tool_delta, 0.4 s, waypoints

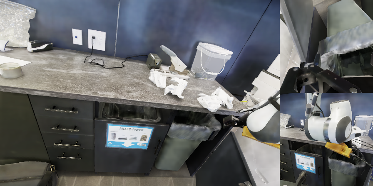R 546 414 442, 12 91 39, -94 -2 34, 88. Camera 391, 10 53 84, 98 -18 0

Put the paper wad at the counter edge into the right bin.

R421591420505469541501
